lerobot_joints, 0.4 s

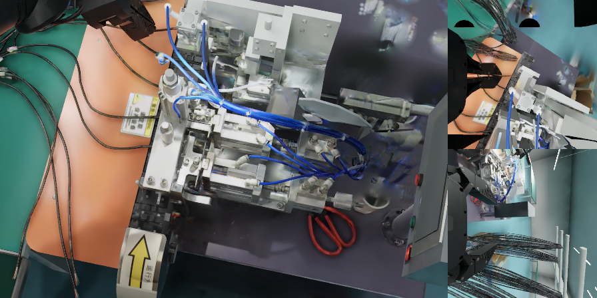R joints 74 -8 -4 -145 -6 -10 3, 271 -235 224, 96 13 -25, 13 -99 0, 108. L joints 96 129 67 -59 56 26 -38, 563 388 47, 25 -22 -95, -75 -66 -4, 3. Camera 164 41 1114, 25 13 -96, 46 -89 0
{"right_j1.pos": 74.3, "right_j2.pos": -8.0, "right_j3.pos": -4.5, "right_j4.pos": -145.4, "right_j5.pos": -6.3, "right_j6.pos": -10.3, "right_j7.pos": 2.9, "right_grip.pos": 100, "left_j1.pos": 96.0, "left_j2.pos": 128.8, "left_j3.pos": 67.2, "left_j4.pos": -58.9, "left_j5.pos": 55.9, "left_j6.pos": 26.0, "left_j7.pos": -38.2, "left_grip.pos": 3}

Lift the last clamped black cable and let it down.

{"right_j1.pos": 74.3, "right_j2.pos": -8.0, "right_j3.pos": -4.5, "right_j4.pos": -145.4, "right_j5.pos": -6.3, "right_j6.pos": -10.3, "right_j7.pos": 2.9, "right_grip.pos": 100, "left_j1.pos": 96.0, "left_j2.pos": 128.7, "left_j3.pos": 67.3, "left_j4.pos": -59.1, "left_j5.pos": 56.0, "left_j6.pos": 25.9, "left_j7.pos": -38.1, "left_grip.pos": 0}
